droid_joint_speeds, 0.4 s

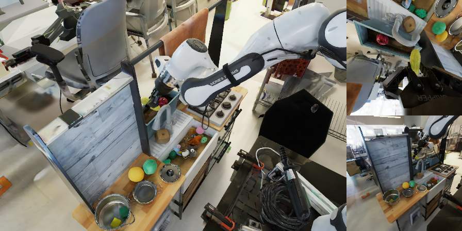R joints -46 52 44 -100 -41 164 -13, 764 -32 267, 47 22 -85, -45 89 -2, 30. Camera 272 441 933, 41 -53 -74, -79 -61 0

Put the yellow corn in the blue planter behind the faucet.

[0.19, 0.33, -0.09, 0.40, -0.01, -0.05, -0.11, 1.00]
